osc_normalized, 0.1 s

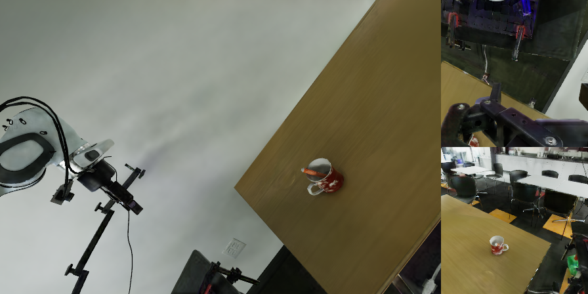R 263 125 525, -27 -5 -96, -16 99 0, 89. Camera 355 -511 710, 28 86 -44, 46 -52 -72

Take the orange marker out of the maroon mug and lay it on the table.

[0.103, 0.016, -0.019, 0.016, -0.005, -0.057, -1.00]
